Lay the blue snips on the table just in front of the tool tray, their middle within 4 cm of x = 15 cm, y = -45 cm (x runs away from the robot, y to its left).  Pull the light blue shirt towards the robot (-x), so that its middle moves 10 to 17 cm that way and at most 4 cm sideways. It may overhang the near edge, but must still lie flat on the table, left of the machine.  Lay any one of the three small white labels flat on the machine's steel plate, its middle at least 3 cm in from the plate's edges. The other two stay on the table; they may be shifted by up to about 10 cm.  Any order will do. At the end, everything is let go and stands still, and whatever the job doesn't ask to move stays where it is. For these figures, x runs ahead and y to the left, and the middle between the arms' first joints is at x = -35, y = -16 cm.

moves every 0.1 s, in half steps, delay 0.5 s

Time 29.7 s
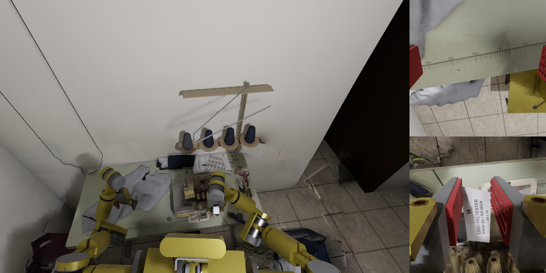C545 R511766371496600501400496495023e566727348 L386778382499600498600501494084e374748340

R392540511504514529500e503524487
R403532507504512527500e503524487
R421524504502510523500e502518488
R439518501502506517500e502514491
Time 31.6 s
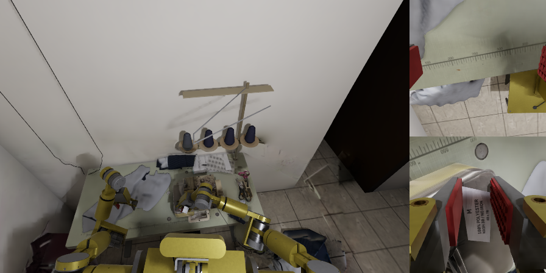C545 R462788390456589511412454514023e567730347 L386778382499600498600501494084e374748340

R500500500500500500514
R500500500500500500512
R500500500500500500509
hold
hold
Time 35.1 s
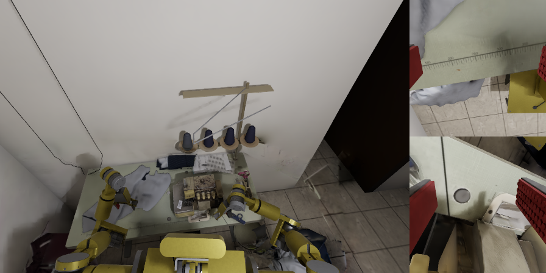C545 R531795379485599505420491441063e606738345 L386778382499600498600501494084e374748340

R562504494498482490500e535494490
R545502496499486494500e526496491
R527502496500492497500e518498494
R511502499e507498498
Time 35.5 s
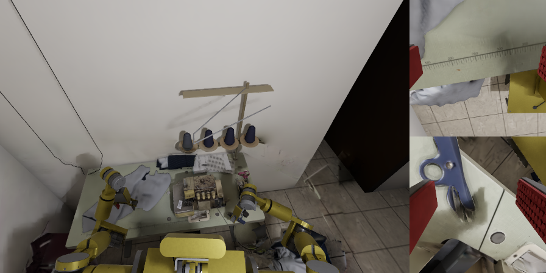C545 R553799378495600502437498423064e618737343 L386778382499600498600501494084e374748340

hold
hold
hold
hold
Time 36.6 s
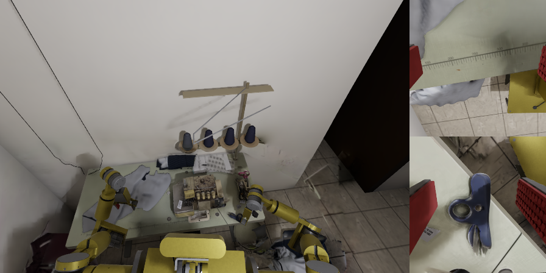C545 R563808378500600501445501416064e624738339 L386778382499600498600501494084e374748340

hold
R500500500500502500460
R500500500500502500460
R500500500500500500460
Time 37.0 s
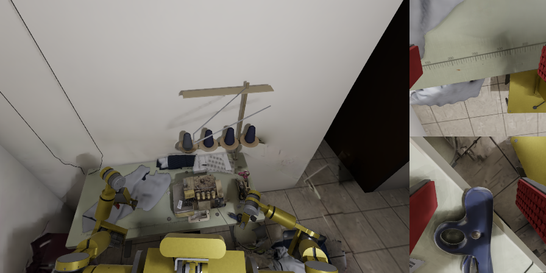C545 R563815377500600500445500416064e623743335 L386778382499600498600501494084e374748340

R500500500500500500477
R500500500500500500488
R500500500500500500488
R500500500500500500488
R506480505500494500490
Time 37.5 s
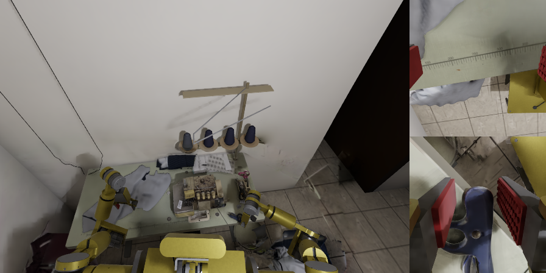C545 R563815377500600500445500417023e623743335 L386778382499600498600501494084e374748340

R509458511500490500490
R516456521500478500490e496492507
R525464529500466500490e501494506
R527468530500464503490
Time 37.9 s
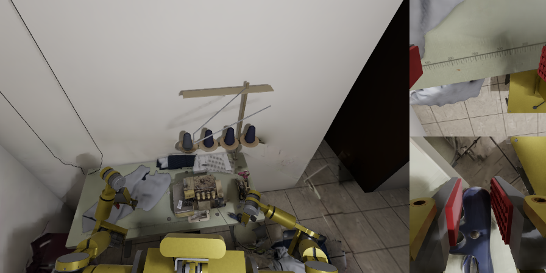C545 R563815377500600500445500417023e623743335 L386778382499600498600501494084e374748340

R531466531500464500490
R533464533500466500490
R530464533500466500490e508478512
R531466531500466500490e507480511
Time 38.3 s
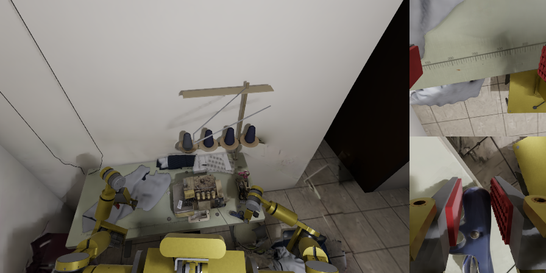C545 R566807380500600500461500408023e624740337 L386778382499600498600501494084e374748340

R527466530502464501490
R530464533502464501490
R531466531500466500490
R519480518500482500490
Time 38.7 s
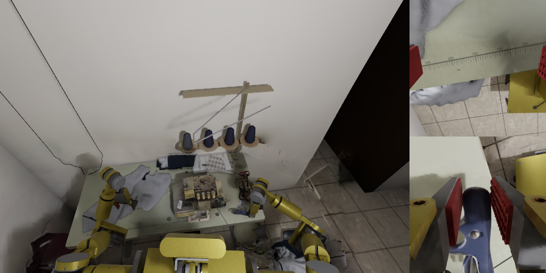C545 R573799387500600499487499401023e627734340 L386778382499600498600501494084e374748340

R505494507
hold
hold
R502526507e498508496
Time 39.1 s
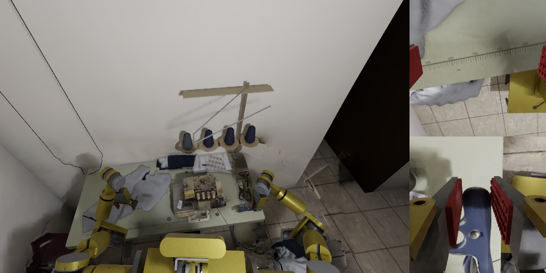C545 R579792393500600499516499401023e629729342 L386778382499600498600501494084e374748340

R513588522e500528484
R528636526e499542476
R530616514500500497490e501534477
R516552500e501516490
R503510500
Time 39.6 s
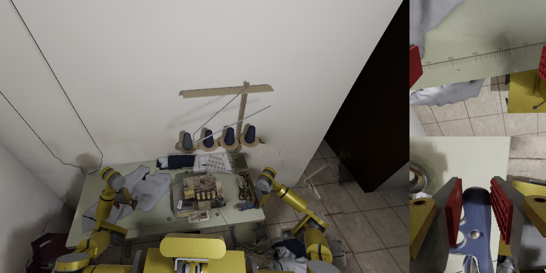C545 R580793395499600500517500401023e630728342 L386778382499600498600501494084e374748340

R500500500
hold
hold
R500498500500500500515
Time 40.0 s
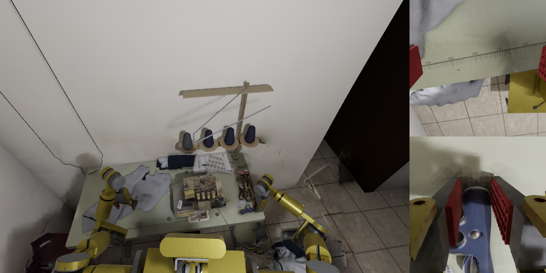C545 R584815398500600500517500401023e630733339 L386778382499600498600501494084e374748340

R500500500500500500514
R500500500500500500512
hold
hold
hold
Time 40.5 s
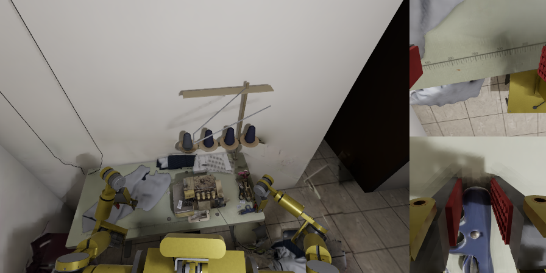C545 R584814398500600500517500401024e630734339 L386778382499600498600501494084e374748340

hold
R500478500
R500458500
R505446504500500500515
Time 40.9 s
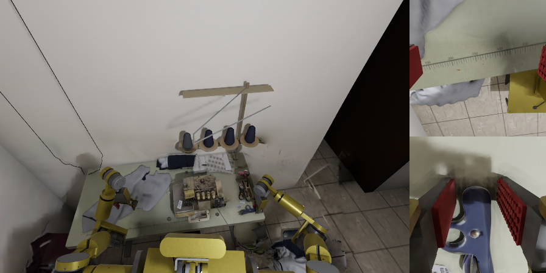C545 R584814398500600500517500401034e630733339 L386778382499600498600501494084e374748340

R507444504500500500515
R510442506502500501527
R512442505502500501519
R513440503500500500528e504482508
R513440503500500500519e501480508
R505466504500500500513
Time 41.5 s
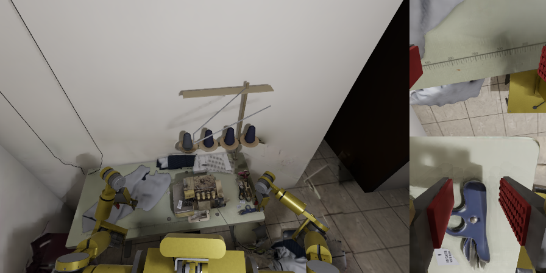C545 R585804398500600499518499402046e631730341 L386778382499600498600501494084e374748340

R500492503
hold
hold
hold
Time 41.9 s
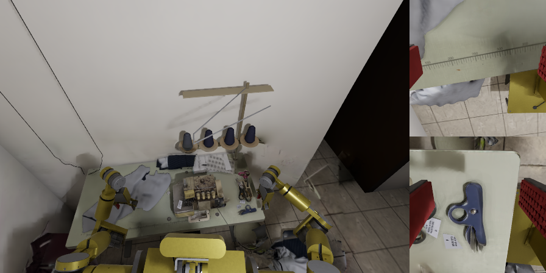C545 R588792399500600499517499401076e632725342 L386778382499600498600501494084e374748340

L501502506e499498502
L503508518e498494506
L505516538498502499500e495488509
L505522554e493482515
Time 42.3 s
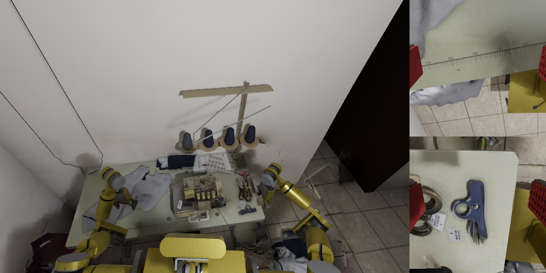C545 R588790400500600500517500401079e632724343 L386778382499600498600501494084e374748340

L500530565497500497500e490478518
L494538573e489474519
L486544579500498497500e486472520
L477550580e486470520
L464552577e486466523
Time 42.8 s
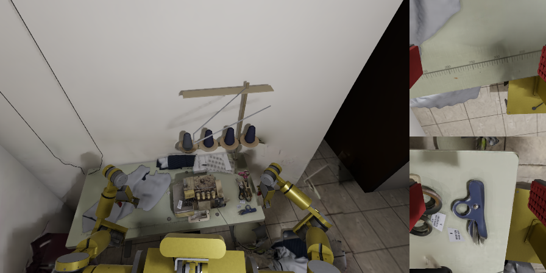C545 R588790400500600500517500401079e632724343 L388781389501600498600499493084e373746341

L455554572500496500500e486466520
L449552564502496501500e487468518
L445548553503496503500e487472515
L444544542e488474514
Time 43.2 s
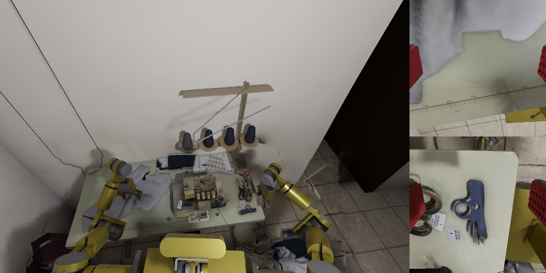C545 R588790400500600500517500401079e632724343 L386791406503600497600497493084e371740345

L450536531500496503500e493476512
L462526520e494482508
L477514512502498501500e495492503
L491504505e497500500
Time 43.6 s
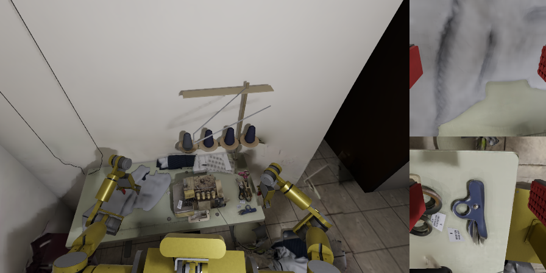C545 R588790400500600500517500401079e632724343 L376802420503600499600497495084e368734349

hold
hold
hold
hold
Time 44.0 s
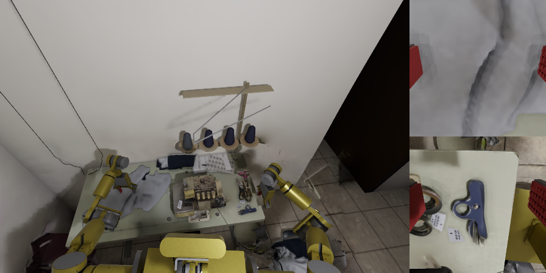C545 R588790400500600500517500401079e632724343 L368808425501600499600499497084e367730351

L500502500500500500478
L500504500500500500478
L500502500500500500484
L500502500500500500482
L500504500500502500485
L500504500500502500487
L500504500500500500482
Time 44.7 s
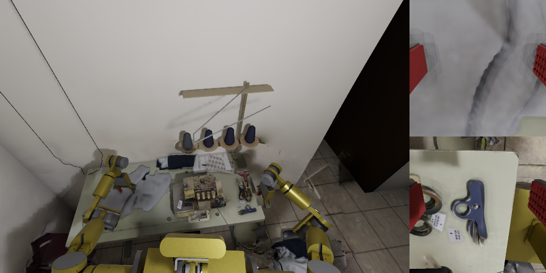C545 R588790400500600500517500401079e632724343 L368808426501600500600499498060e366730351

L500504500500500500483
L500504500500500500487
L500504500500500500483
L500504500500500500483
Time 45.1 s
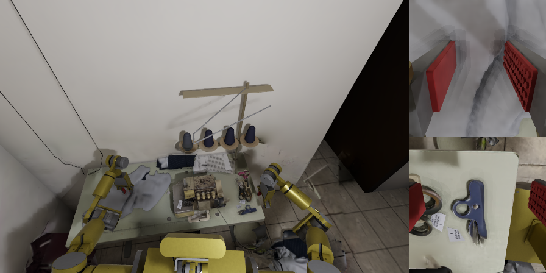C545 R588790400500600500517500401079e632724343 L368808426501600500600499497038e366730351

L501504498500500500490
L501504498
L500504500
hold
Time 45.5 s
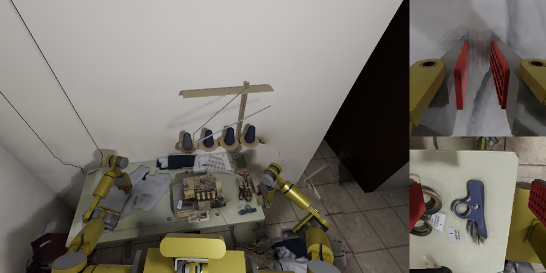C545 R588790400500600500517500401079e632724343 L368809426501600500600499497011e366730351

L500504500
L500506500
hold
L498504499
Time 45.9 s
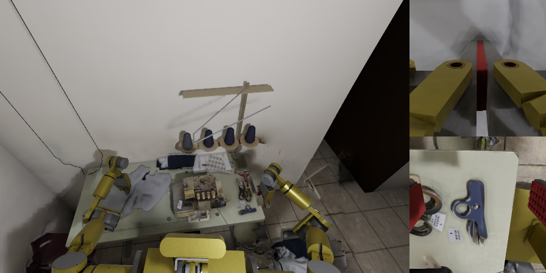C545 R588790400500600500517500401079e632724343 L368810426501600500600499497000e366730351

L498504499
hold
L500504500
L500506500
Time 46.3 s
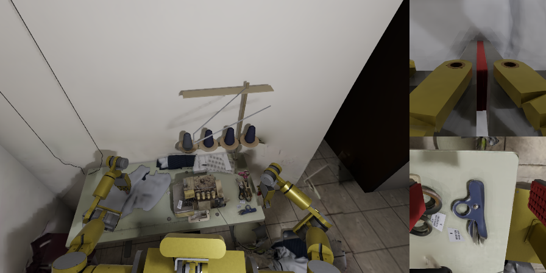C545 R588790400500600500517500401079e632724343 L367810426501600500600499497000e366730351

L500500500
L500500500
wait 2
L500500487
L499502476
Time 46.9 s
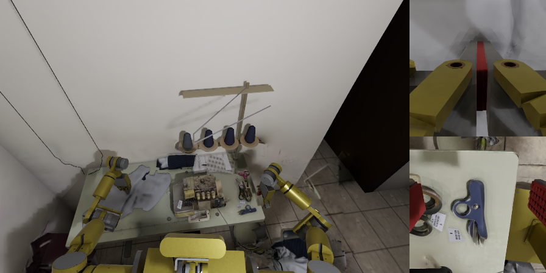C545 R588790400500600500517500401079e632724343 L367811426501600500600499497000e366731350

L499506470
L499504470
L499504470
L499504470
L498504483
L500504482
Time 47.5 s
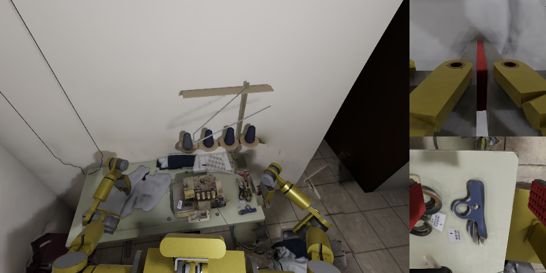C545 R588790400500600500517500401079e632724343 L368811423501600501600499496000e365734348

L501502474
L499504470
L499504470
L499504470
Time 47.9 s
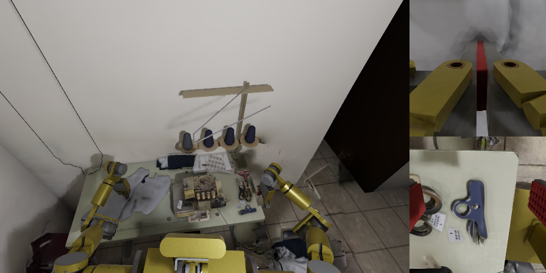C545 R588790400500600500517500401079e632724343 L368811418501600501600499496000e363739343

L499502470
L498502483
L498504483
L501502474
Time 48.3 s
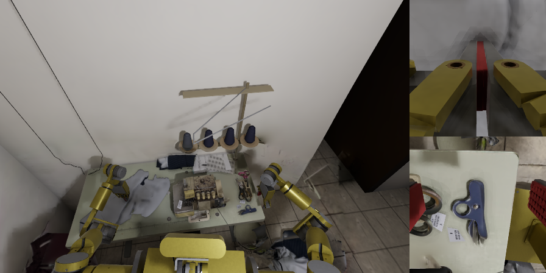C545 R588790400500600500517500401079e632724343 L368811413501600501600499496000e362743339

L499502470
L499504470
L499504473
L499504476
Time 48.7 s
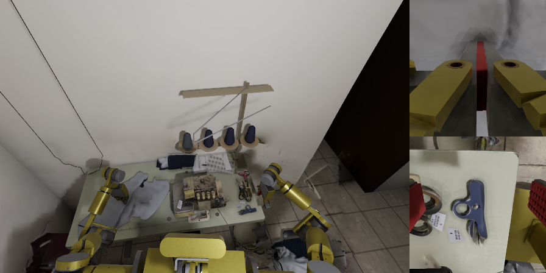C545 R588790400500600500517500401079e632724343 L367812408501600501600499496000e361746335

L499502479
L500502482
L498504483
L498504483
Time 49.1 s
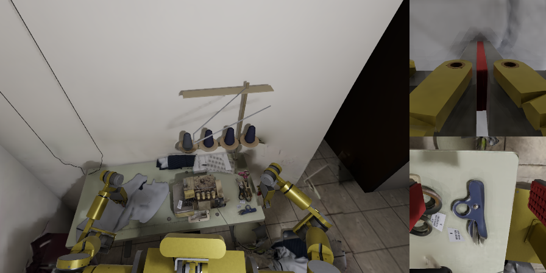C545 R588790400500600500517500401079e632724343 L367812403501600501600499496000e360749331

L500502484
L500502487
L500502487
L500502487
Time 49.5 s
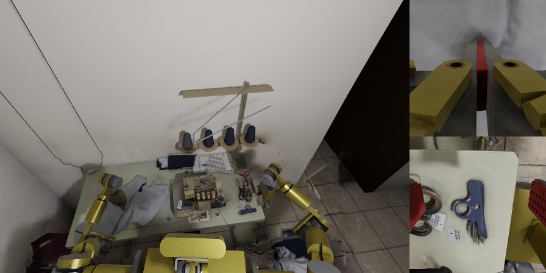C545 R588790400500600500517500401079e632724343 L367812399501600502600499496000e359751328

L499502489
L501504490
L501504490
L499502492
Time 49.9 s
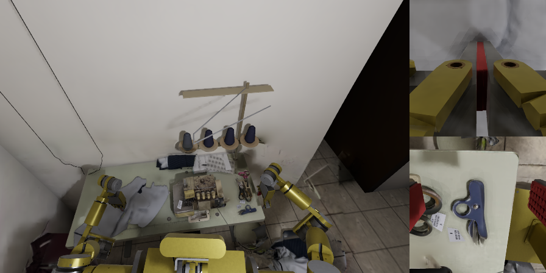C545 R588790400500600500517500401079e632724343 L367812397501600501600499497000e358753326

L499502492
L501502493
L499502494
L499502494
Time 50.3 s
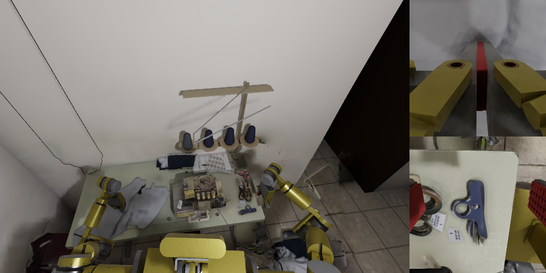C545 R588790400500600500517500401079e632724343 L367812395501600502600499497000e358754325

L501502493
L499502492
L499504492
L501504493
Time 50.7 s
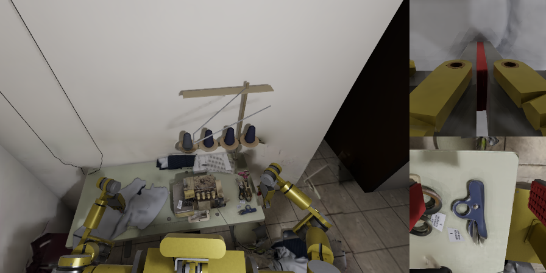C545 R588790400500600500517500401079e632724343 L367812394501600502600499497000e358754324

L501502493
L501502493
L499502492
L499502494
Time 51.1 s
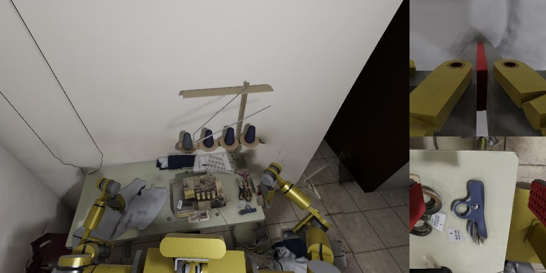C545 R588790400500600500517500401079e632724343 L366812393501600502600499497000e358755323

L500502497
L500502497
L500504497
L500504497
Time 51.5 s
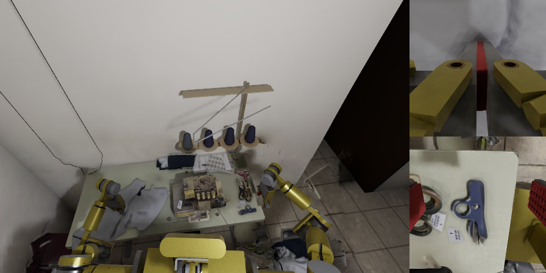C545 R588790400500600500517500401079e632724343 L366812392501600502600499497000e358755322

L500500500
hold
L498500499
L501498498
L501496498
L500496500
hold
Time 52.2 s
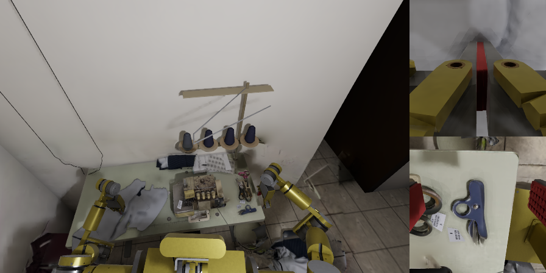C545 R588790400500600500517500401079e632724343 L366812392501600502600499497000e358755322

hold
hold
hold
hold
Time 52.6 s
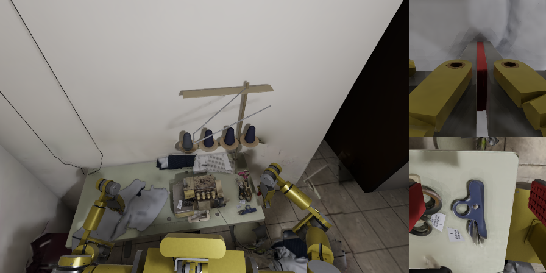C545 R588790400500600500517500401079e632724343 L366812391501600501600499497000e358755322

L500476500
L500452500
L502448501503500500517
L500452500503500500517
L500456497500500500534
L500454497500500500522
L501454496500500500531
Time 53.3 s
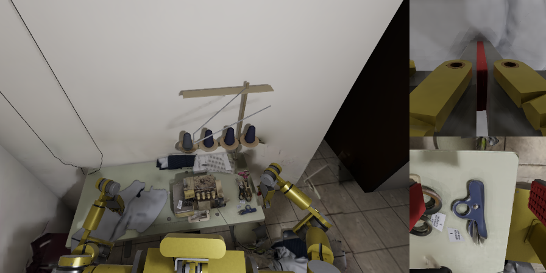C545 R588790400500600500517500401079e632724343 L366808390501600499600499497000e358754324

L501456496500500500520
L500456497501500498531
L500456497503500500520
L500474500502500501513
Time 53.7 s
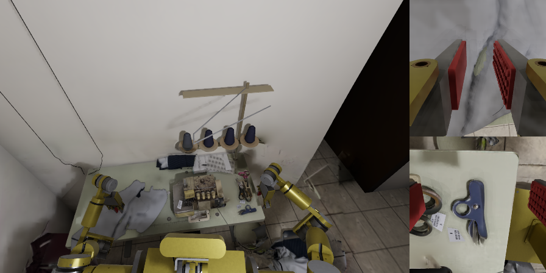C545 R588790400500600500517500401079e632724343 L366798389501600499600499497032e358751327

L502492501
hold
hold
hold
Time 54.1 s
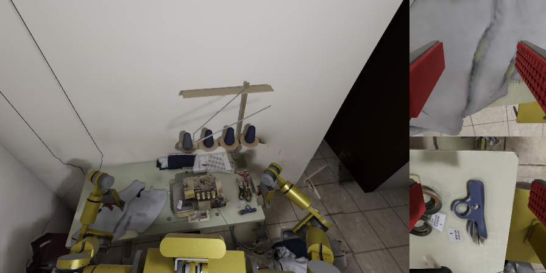C545 R588790400500600500517500401079e632724343 L366790388501600500600499497062e358749330

hold
hold
hold
hold
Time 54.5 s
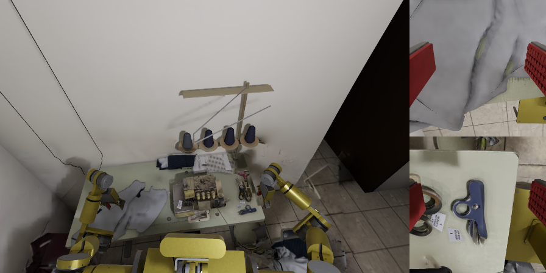C545 R588790400500600500517500401079e632724343 L366788388500600500600500497069e358748331

hold
hold
hold
hold
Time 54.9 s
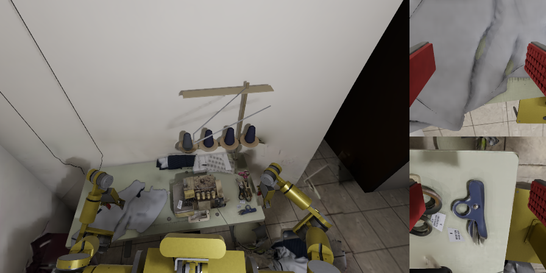C545 R588790400500600500517500401079e632724343 L366788388500600500600500497069e358748331

hold
hold
